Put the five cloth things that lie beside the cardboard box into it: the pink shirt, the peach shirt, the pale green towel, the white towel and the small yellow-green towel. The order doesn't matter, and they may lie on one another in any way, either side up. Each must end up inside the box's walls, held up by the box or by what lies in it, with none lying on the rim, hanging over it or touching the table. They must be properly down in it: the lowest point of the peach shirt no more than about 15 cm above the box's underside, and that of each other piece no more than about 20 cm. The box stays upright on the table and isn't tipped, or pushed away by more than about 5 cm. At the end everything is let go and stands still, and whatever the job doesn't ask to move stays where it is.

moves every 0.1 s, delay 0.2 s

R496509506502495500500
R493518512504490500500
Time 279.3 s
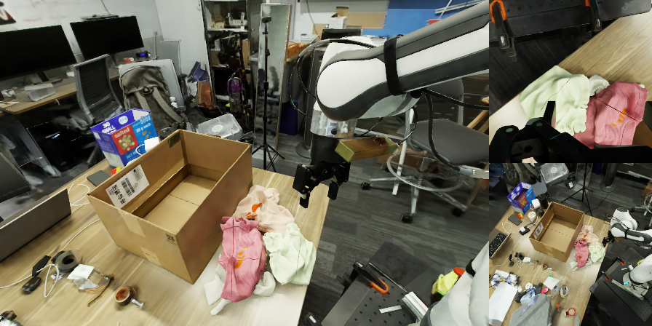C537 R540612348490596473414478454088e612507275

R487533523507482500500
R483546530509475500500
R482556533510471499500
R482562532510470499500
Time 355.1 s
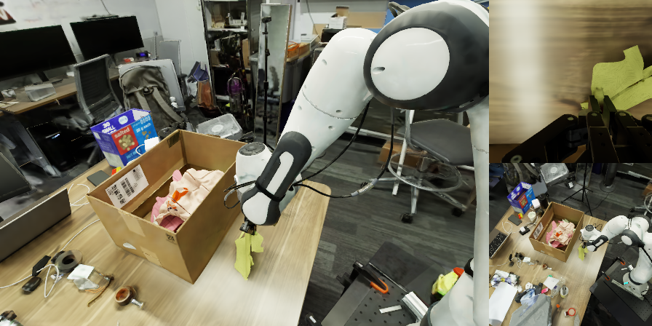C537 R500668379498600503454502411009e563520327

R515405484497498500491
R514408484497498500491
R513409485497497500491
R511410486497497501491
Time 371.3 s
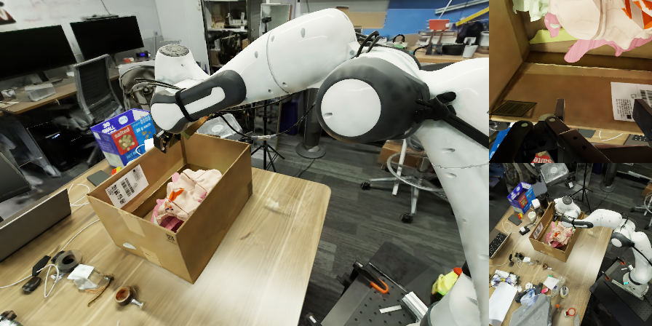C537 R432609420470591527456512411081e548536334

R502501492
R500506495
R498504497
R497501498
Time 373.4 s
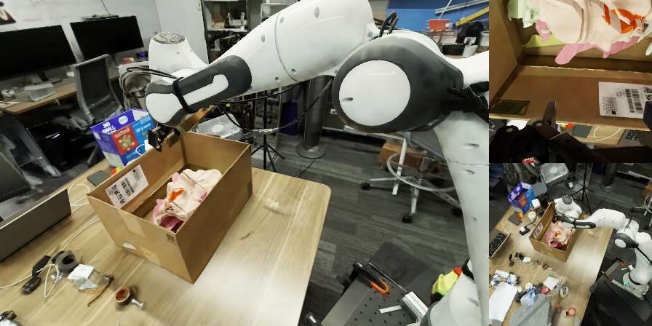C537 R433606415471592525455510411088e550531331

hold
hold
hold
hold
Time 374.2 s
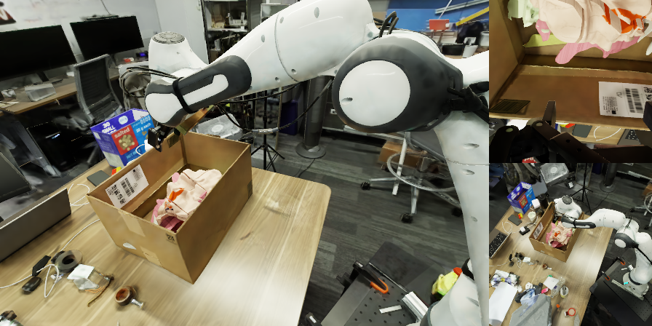C537 R433606415471592525455510411088e550531331

hold
hold
hold
hold
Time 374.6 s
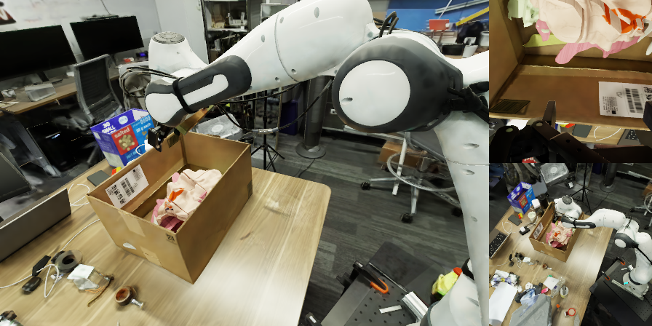C537 R433606415471592525455510411088e550531331

done
